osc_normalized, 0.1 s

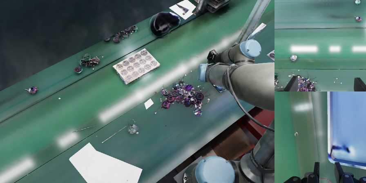R 395 -733 82, 43 -6 -90, -89 11 -44, 28. L 380 376 443, 50 0 -87, -2 -100 -1, 88. Camera 35 -21 1023, 41 -29 -86, -57 -82 0

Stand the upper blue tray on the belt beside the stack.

[-0.174, -0.109, -0.005, 0.012, 0.088, 0.011, 0.36, 0.000, 0.000, 0.000, 0.000, 0.000, 0.000, -1.00]
